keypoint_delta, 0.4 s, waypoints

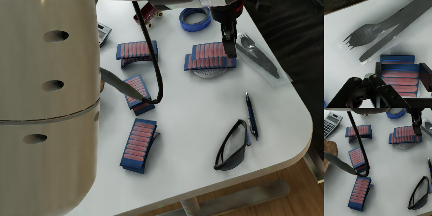R 13 661 655, 2 100 0, -11 0 -99, 56. Camera 717, -21 78 59, 97 25 0

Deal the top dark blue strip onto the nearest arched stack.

R414475428476499495537502525
